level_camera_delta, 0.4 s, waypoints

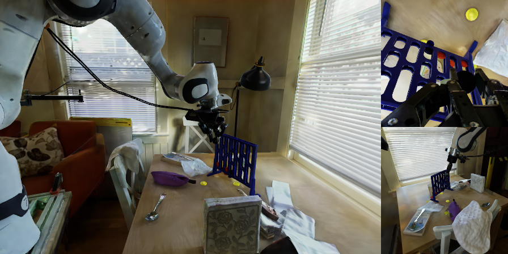R 113 246 810, 20 94 27, -82 1 57, 29. Camera 484, 0 22 97, 100 -1 0

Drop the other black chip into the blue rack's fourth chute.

R520450549523529482471
